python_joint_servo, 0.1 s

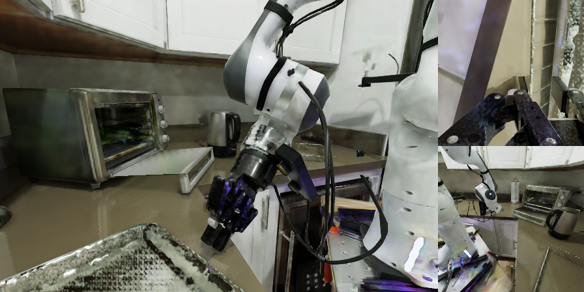R joints -4 -8 31 -163 115 146 -55, 348 235 28, 28 66 -70, 28 64 71, 32. Camera 228 525 264, 35 -91 -23, -93 -37 1
arm.servo_j([-0.073, -0.137, 0.540, -2.837, 1.999, 2.550, -0.962])
arm.gripper.move(0.032)

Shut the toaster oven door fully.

arm.servo_j([-0.033, -0.481, 0.472, -2.986, 1.867, 2.538, -0.625])
